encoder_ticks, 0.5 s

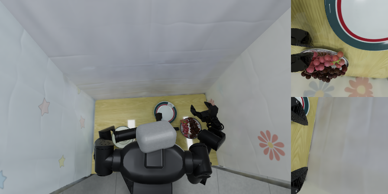R joints 18 -7 -28 -154 19 70 60, 380 -340 244, 80 21 -57, 26 -97 1, 92. L joints -23 20 -79 -98 112 5 29, 210 -232 39, 11 -80 -59, 8 -58 81, 10. Camera 57 45 1373, 30 0 -95, 3 -100 1
2251,1974,1732,300,2261,2842,2730,92,1791,2278,1154,927,3318,2110,2379,10

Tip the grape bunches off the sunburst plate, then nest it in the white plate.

2251,1974,1732,300,2261,2842,2730,92,1789,2260,1149,960,3314,2112,2365,10
